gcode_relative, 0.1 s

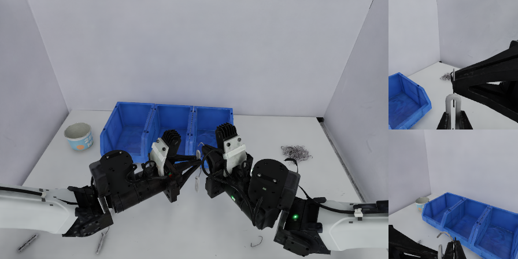R 274 -26 296, 83 56 -1, 56 -83 1, 3. L 271 3 266, 57 -82 -2, -82 -57 0, 12. Camera -133 0 706, 76 1 -65, 2 -100 2

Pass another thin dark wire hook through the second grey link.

T1 G91 G1 X0.0 Y0.0 Z0.0 A0.0 B0.0 C0.0 S1.3
T2 G91 G1 X0.3 Y-0.5 Z-0.6 A0.0 B0.0 C0.0 S9.7
